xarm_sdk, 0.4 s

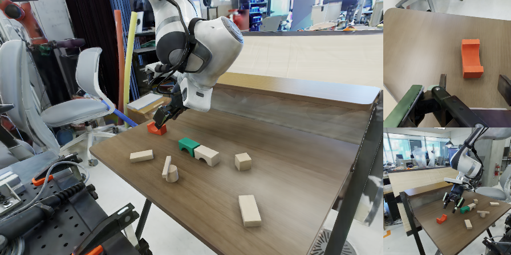R 616 133 54, -16 67 -73, 98 22 -2, 70. Camera 283 -398 334, 57 69 -45, 74 -67 -10
arm.set_servo_cartesian([616.4, 132.9, 54.1, -178.7, -43.2, 101.7])
arm.set_gripper_position(669)

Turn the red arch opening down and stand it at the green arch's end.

arm.set_servo_cartesian([622.6, 135.4, 56.4, -179.6, -44.9, 102.9])
arm.set_gripper_position(659)
